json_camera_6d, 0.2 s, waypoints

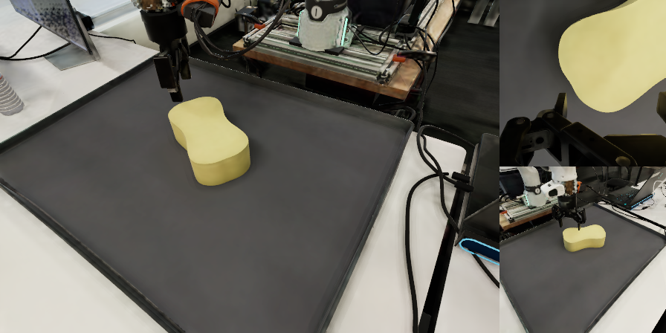R -144 -165 620, 8 70 71, -4 71 -70, 89. Camera 452, -6 -68 -73
{"arm": {"position": [-0.144, -0.165, 0.620], "rotation": [0.996, -0.023, -0.083, -0.042, 0.714, -0.699], "gripper": 0.089}}

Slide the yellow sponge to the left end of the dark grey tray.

{"arm": {"position": [-0.168, -0.153, 0.633], "rotation": [0.993, 0.034, -0.110, -0.101, 0.724, -0.683], "gripper": 0.089}}
